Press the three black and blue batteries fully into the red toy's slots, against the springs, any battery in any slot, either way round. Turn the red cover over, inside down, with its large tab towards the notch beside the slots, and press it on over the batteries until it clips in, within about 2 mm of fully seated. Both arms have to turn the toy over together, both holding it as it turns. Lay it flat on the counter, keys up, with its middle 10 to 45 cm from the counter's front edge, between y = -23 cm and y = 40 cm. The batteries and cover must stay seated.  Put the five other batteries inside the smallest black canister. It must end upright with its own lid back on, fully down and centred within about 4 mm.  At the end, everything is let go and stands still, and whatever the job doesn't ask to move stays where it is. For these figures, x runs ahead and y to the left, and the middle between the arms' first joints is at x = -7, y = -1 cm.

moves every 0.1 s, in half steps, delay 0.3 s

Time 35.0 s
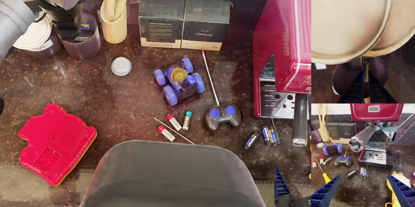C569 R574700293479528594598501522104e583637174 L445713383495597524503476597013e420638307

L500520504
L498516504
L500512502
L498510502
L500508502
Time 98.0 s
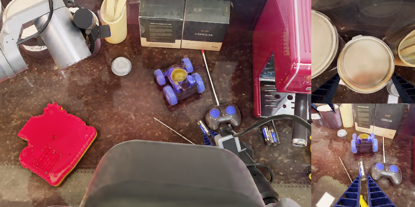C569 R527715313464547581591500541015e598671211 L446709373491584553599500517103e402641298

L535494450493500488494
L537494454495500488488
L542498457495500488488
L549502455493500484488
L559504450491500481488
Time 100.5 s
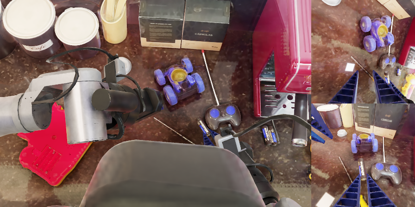C569 R527715313464547581591500541014e598671211 L498708323541586531583450527032e406659293

L535504482493500490500e522528493
L530504492496500492500e520526493
L532504502496498492500
L536504500496498492500
L526506500
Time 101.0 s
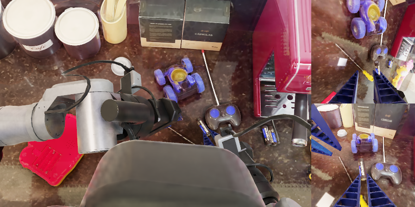C569 R527715313464547581591500541014e598671211 L510708318550582527577443530032e411665293

L522506499498500496500
L518502501
L514502501498500496500
L512502499
L512504499
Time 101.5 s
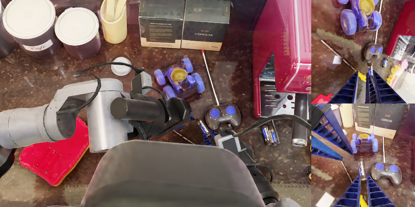C569 R527715313464547581591500541014e598671211 L516709318554580526573440532032e415668292

L512502499
L510502501500500498500
L508502502
L506502500
hold
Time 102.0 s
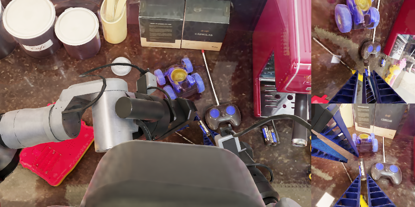C569 R527715313464547581591500541014e598671211 L519709318556579525572439532032e417669292

hold
hold
L502506502504490502500
L506510504508480504500
L512512495508484502500
L510512497506488502500
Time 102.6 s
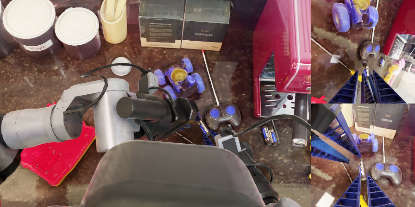C569 R527715313464547581591500541014e598671211 L520709319554579529571438534032e418670292

L506510498502492502500
L506508498
L504508502
L504510502
L506510502
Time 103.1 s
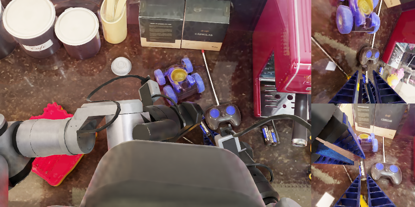C569 R527715313464547581591500541014e598671211 L522712319550578538568438538032e422673291

L504510502
L502506502
L502504500500500500468
L502502500500500500468
L500502498500500500482
